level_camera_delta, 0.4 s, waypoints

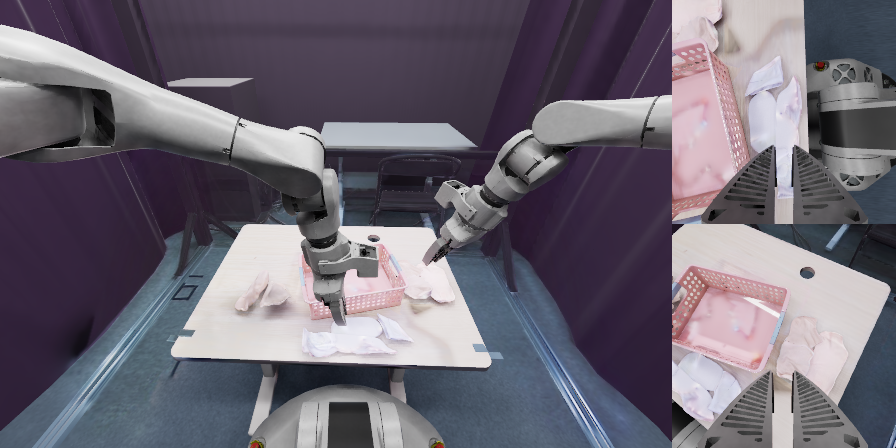R 251 471 548, -23 93 30, 87 5 50, 24. L 12 525 408, 15 99 6, -6 7 -100, 21. Base. Camera 642, 0 55 84, 100 0 0

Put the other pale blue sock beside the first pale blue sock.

R500500500500500500501 L424467508498499501501 B500500500
